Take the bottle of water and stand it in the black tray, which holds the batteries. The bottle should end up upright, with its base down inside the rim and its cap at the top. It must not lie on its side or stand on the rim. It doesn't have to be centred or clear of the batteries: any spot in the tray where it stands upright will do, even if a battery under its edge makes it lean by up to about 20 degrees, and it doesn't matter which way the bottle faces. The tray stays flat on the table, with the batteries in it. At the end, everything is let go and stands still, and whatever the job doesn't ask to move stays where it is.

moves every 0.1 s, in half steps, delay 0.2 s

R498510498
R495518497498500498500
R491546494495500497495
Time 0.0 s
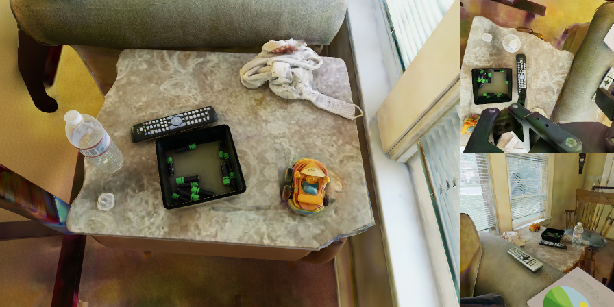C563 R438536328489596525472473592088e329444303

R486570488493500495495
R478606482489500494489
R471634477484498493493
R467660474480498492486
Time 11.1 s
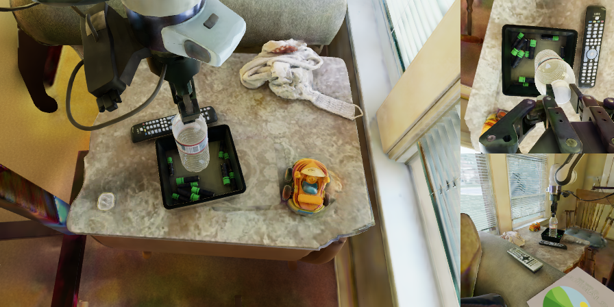C563 R480610319498600500470500595027e393468313

R521518502
R521516502
R522516500
R518514501
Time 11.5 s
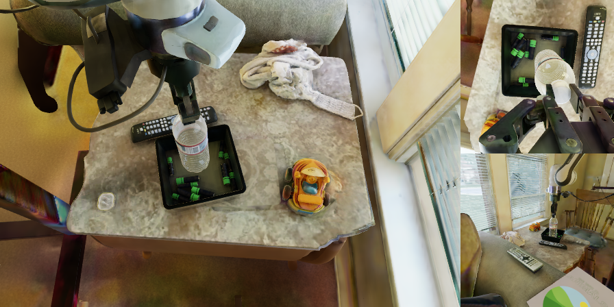C563 R480611319498600500470500595027e394468313

R514512501
R508506500
R504502499
hold
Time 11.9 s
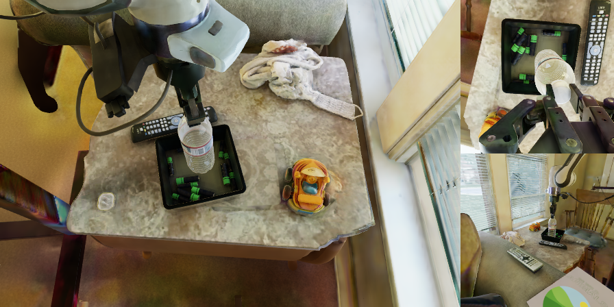C563 R483613319500600500470500595027e395470313

hold
R496502501
R496502501
R496502501
R496502501
R496502501
R496502501
R496502501
R496502501500500500523
R496502501500500500523
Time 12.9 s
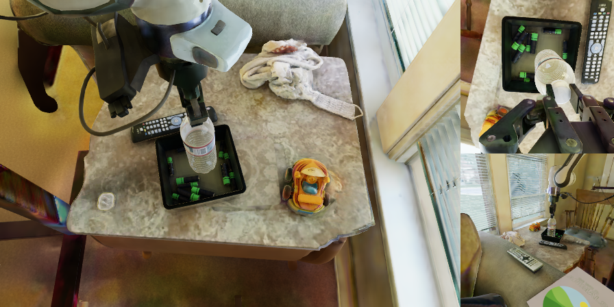C563 R483613319500600500470500595027e396470313

R496502501500500500523
R498500500500500500516
R500498500500500500508
R500496498
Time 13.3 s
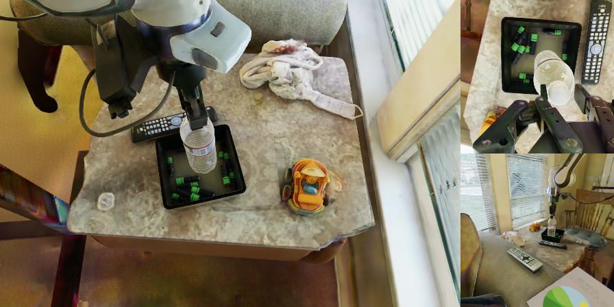C563 R483614319500600500470500595045e396470313

R502496498
R502496498
R502496498
R500496498
R500496498
R500496498
R500480498500500500515
R500466498500500500515
R500432498500500500528
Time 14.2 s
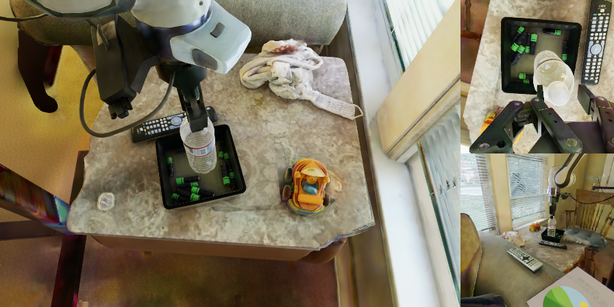C563 R483614320500600500470500595050e396470313

R493404497500500500519
R487392496500500502523
R483388495499500504519
R477416496499500504510
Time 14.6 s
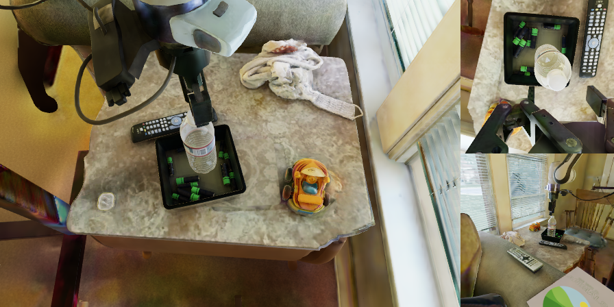C563 R485606320502600500470500595074e393467313

R477442494
R477474494
R477492494497500507500
R479502494497500507500
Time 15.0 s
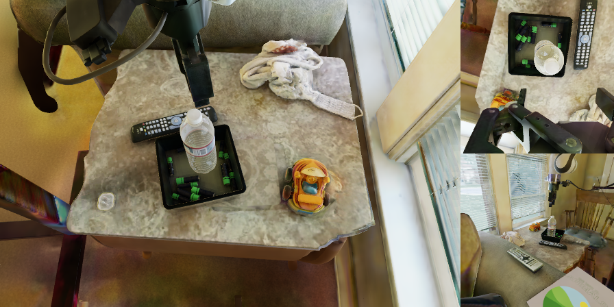C563 R486593320503600501470500595088e386461312

R483502495497500507500
R485500495
R487500494
R491498496
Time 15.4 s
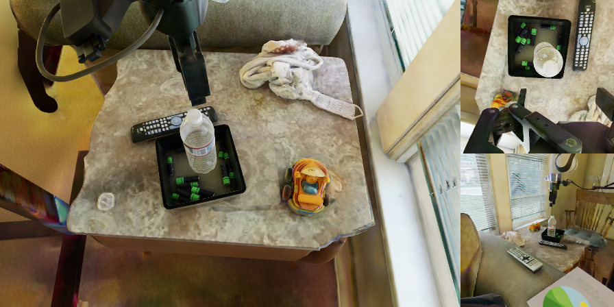C563 R484592320502600501470500595088e385460312

R493496497
R496496499
R498496500
hold
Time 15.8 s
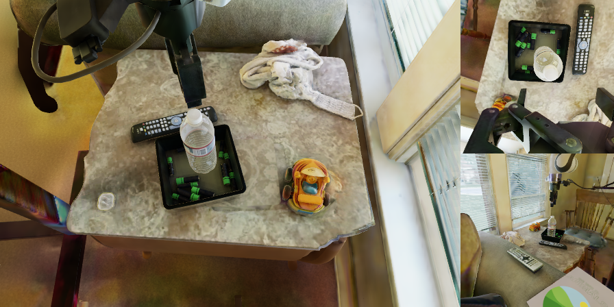C563 R483592319500600500470500595088e385460312

hold
hold
hold
hold
hold
